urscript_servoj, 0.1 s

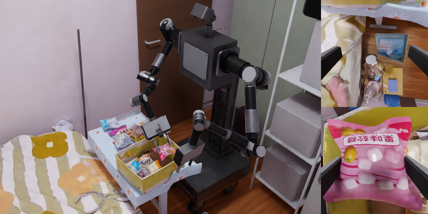R joints 152 -116 -121 -39 46 82 -37, 470 232 156, -7 59 -81, 97 -15 -19, 66. L joints -116 -57 112 -114 -53 110 47, 494 441 188, 9 -19 -98, -99 -9 -7, 76. Camera 1212 1303 1316, -46 -69 -56, -83 56 0
servoj([2.6464, -2.0166, -2.1055, -0.6836, 0.8057, 1.4243, -0.6478]) # right
rq_move(51) # right
servoj([-2.0272, -0.9871, 1.9482, -1.9811, -0.9168, 1.9160, 0.8149]) # left
rq_move(19) # left

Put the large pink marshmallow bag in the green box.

servoj([2.6102, -2.0163, -2.1481, -0.5842, 0.8292, 1.3315, -0.7131]) # right
rq_move(56) # right
servoj([-2.0274, -0.9937, 1.9512, -1.9815, -0.9162, 1.9139, 0.8105]) # left
rq_move(20) # left
